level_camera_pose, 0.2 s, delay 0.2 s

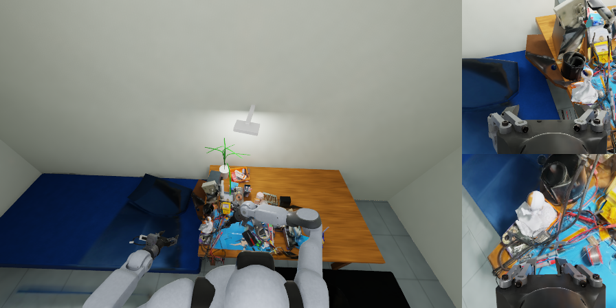R -11 1261 491, -51 86 -3, 63 39 67, 31. L -323 1118 393, 18 71 68, 97 0 -25, 90. Camera 1364, 2 72 69, 100 -3 0
R497815373449586497563539567031 L419779348518571568597500475090

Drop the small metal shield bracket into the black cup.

R496827381448585491557542570033
